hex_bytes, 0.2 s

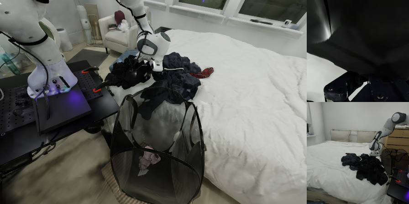R -13 542 720, -29 95 14, 46 1 89, 8. Camera 638, 7 74 67, 100 -9 0

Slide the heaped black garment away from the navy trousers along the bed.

8078017FC7F8805800E8E
